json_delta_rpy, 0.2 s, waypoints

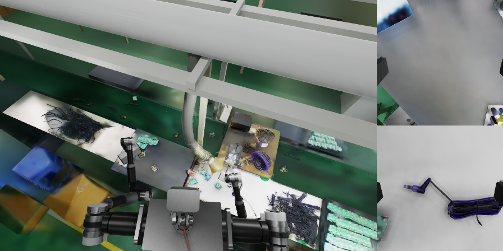R 339 -317 95, 21 -31 -93, -49 -85 17, 82. L 463 418 130, 0 -1 -100, 68 -73 1, 82. Camera -94 -28 1434, 57 3 -82, 5 -100 0

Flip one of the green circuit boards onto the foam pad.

{"right": {"position": {"x": -28.8, "y": 106.0, "z": -22.5}, "rotation": {"roll": -2.4, "pitch": -19.1, "yaw": -9.9}}, "left": {"position": {"x": 0.0, "y": 0.2, "z": 0.0}}}
